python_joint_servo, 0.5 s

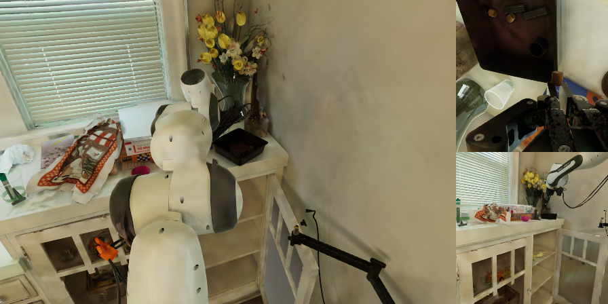R joints -28 35 -9 -73 -5 140 -36, 694 -499 131, 35 -40 -85, -4 90 -43, 10. Camera -123 -2 718, 67 -46 -58, -57 -82 0
arm.servo_j([-0.484, 0.606, -0.156, -1.274, -0.089, 2.438, -0.634])
arm.gripper.move(0.010)

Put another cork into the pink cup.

arm.servo_j([-0.392, 0.492, -0.161, -1.427, -0.102, 2.417, -0.502])
arm.gripper.move(0.000)
